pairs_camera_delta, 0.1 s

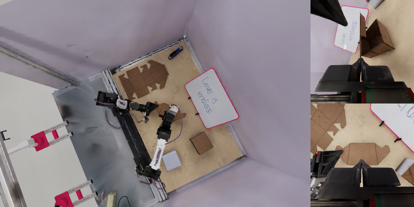R 103 76 1299, 25 -57 78, 93 38 -2, 0. L 14 26 1382, 98 17 14, -21 56 80, 2. Camera 1490, 0 -9 -100

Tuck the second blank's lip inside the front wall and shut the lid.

R: position x=+2 y=-3 z=+2 rotation rx=-0.9 ry=+0.2 rz=-0.5 | L: position x=+0 y=+0 z=+0 grip=-2
